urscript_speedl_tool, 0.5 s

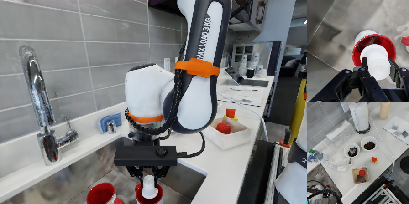R -27 371 347, 1 100 -1, -100 1 6, 33. Camera 353, -1 31 95, 100 4 0

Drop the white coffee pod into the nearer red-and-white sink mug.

speedl(in_tool([0.000, 0.001, 0.003, 0.00, 0.00, 0.00]), a=5)
rq_move(107)
